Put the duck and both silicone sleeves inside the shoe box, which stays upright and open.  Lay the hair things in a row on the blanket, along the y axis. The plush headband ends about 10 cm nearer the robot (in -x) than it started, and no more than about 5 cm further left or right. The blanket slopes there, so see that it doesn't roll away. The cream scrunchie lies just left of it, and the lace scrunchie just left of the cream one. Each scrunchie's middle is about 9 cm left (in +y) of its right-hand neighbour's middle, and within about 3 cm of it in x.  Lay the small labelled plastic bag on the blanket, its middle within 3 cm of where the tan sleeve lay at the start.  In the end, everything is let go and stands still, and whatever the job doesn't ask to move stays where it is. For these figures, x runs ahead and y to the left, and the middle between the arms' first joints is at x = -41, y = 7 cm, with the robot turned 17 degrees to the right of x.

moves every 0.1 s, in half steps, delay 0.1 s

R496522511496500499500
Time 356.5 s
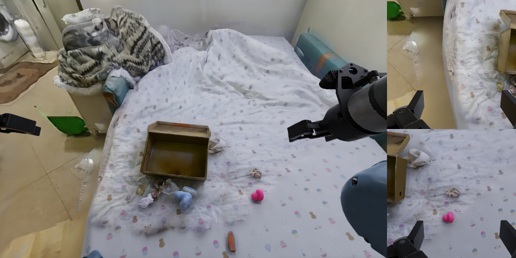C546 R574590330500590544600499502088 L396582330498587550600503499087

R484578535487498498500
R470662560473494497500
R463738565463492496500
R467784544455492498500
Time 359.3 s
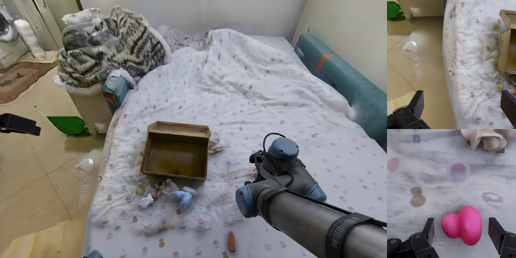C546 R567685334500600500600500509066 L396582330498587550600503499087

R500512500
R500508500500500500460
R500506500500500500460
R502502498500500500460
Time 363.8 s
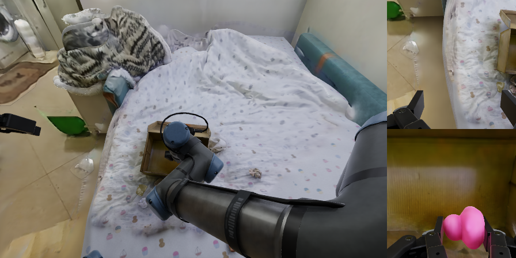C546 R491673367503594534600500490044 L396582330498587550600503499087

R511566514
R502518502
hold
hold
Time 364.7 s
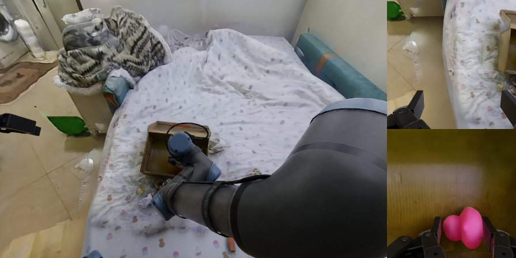C546 R492685370503594534600500490056 L396582330498587550600503499087

hold
hold
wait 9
R496466490
R494394467
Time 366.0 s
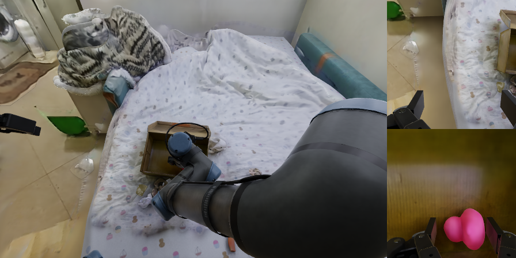C546 R492685370503594534600500490061 L396582330498587550600503499087

R496330440
R502338441
R504412467
R503474491
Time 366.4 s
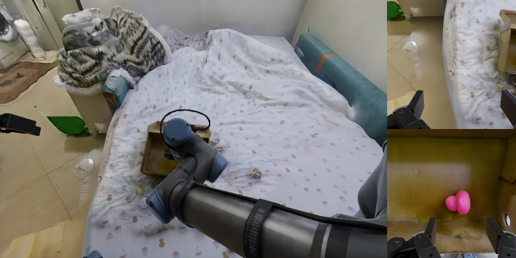C546 R492661361503594534600500490061 L396582330498587550600503499087

hold
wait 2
R496502487497492496500
R491510449486474490500
R486520399473448482500
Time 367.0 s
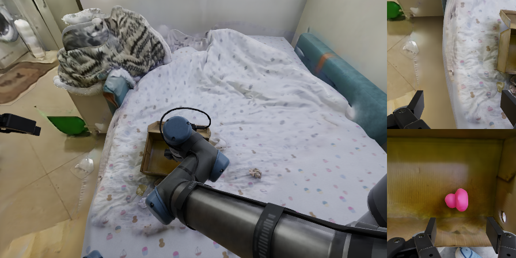C546 R492659359504594533600499493061 L396582330498587550600503499087

R490526362461430476500
R496522350457424477500
R503516365462434482500
R506508406472454489500
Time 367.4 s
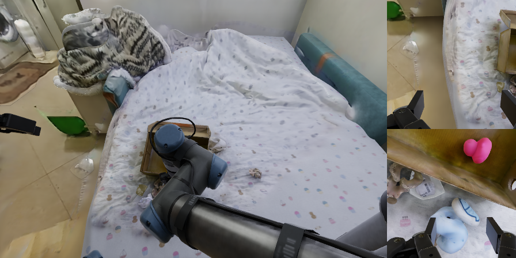C546 R491663336507599513593489535061 L396582330498587550600503499087

R504504455487478494500
R502500487496494499500
hold
hold
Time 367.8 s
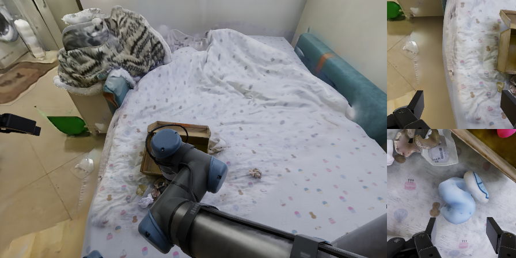C546 R491664327509599505587489549061 L396582330498587550600503499087

hold
hold
R500512500500500500507
R502522500500500500507
R502532502500500500512
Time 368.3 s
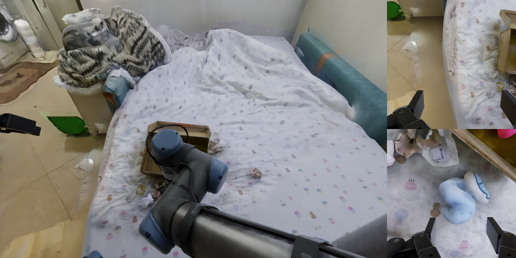C546 R491665327509599505587490549065 L396582330498587550600503499087

R504532501500500500506
R502532502500500500506
R504532501
R502532502
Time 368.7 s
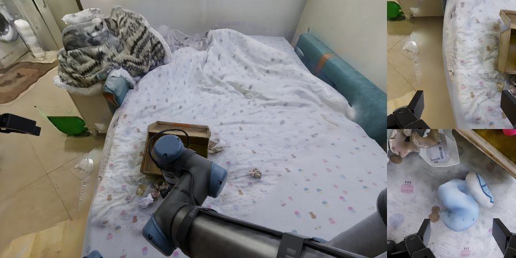C546 R492670328509599505587490549074 L396582330498587550600503499087

R504532501
R502520500
R502520502
R502520502
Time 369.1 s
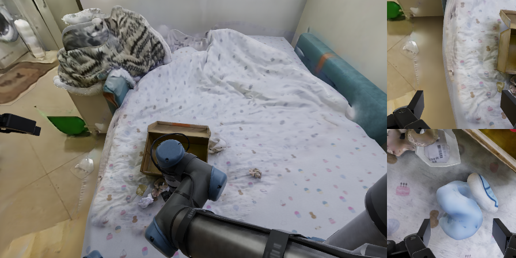C546 R492675328509599505587490549074 L396582330498587550600503499087

R502520502
R502514500
R502512500
R502514500
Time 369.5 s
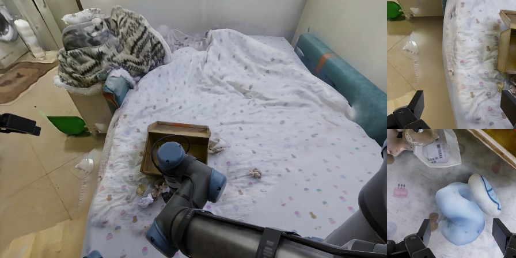C546 R492677328509599505587490549074 L396582330498587550600503499087

R502512502
R502508502500500498460
R502504502500500498460
R502502500500500498460
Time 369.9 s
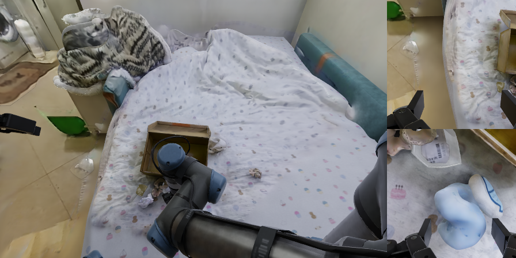C546 R493679328509599505587490549064 L396582330498587550600503499087

R498500500500500500460
R500502498500500500460
R500502500500500500460
R500502500500500500460
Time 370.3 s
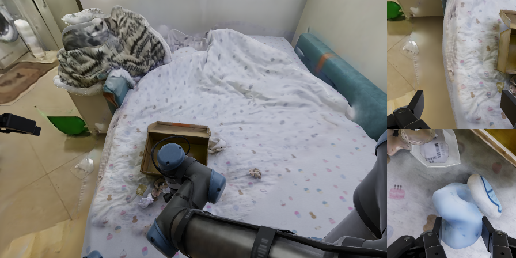C546 R493679328509599505587489549047 L396582330498587550600503499087

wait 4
R500492500
R498486498
R498474498
R494468499
R496464499
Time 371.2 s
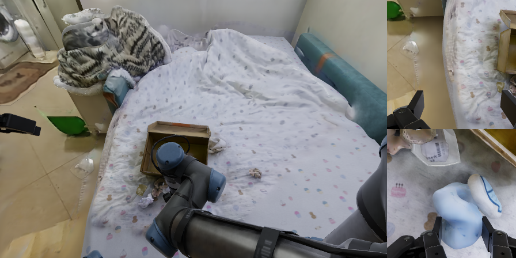C546 R493677328510599505587489549047 L396582330498587550600503499087

R496466499
R496476501
R496488501
R498496500
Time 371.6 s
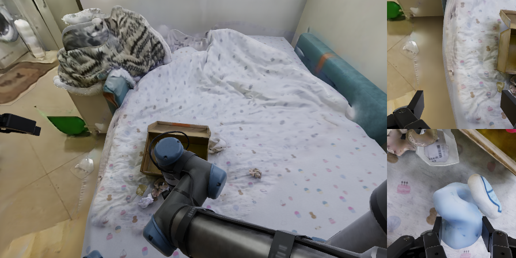C546 R492672328510599505587489549047 L396582330498587550600503499087

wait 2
R499488470496500503490
R502466406490500504490
R510450348483500505490
R516456357485500505490
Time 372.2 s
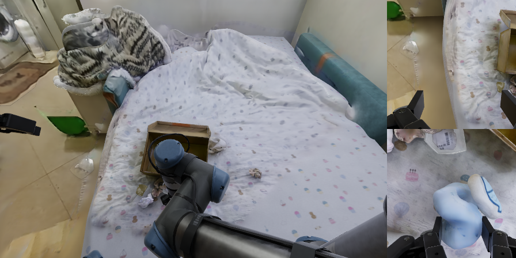C546 R492669318508600501587492549047 L396582330498587550600503499087

R513478423490500504490
R504494479
hold
hold
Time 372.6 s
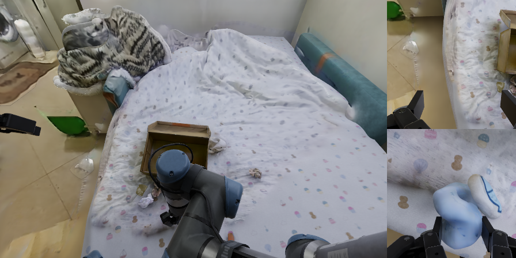C546 R494664304506600496587497549047 L396582330498587550600503499087

hold
R500510500
R502522500
R502530500
R504530499502500502490
R502522500
R502516500
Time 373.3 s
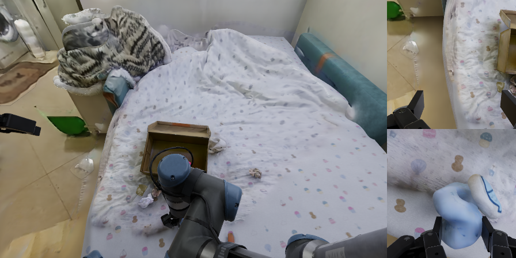C546 R494669304506600496587497549047 L396582330498587550600503499087

R500510500
R502512498
R502508498500500500515
R502504500500500500515
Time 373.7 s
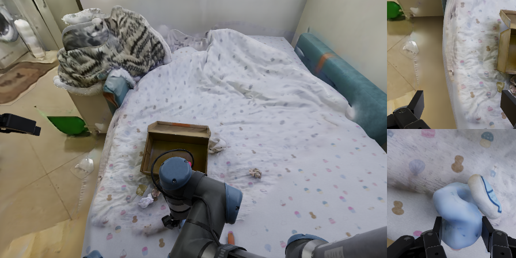C546 R494671304505600497587497549047 L396582330498587550600503499087

R502502500500500500515
R502502500500500500509
hold
hold
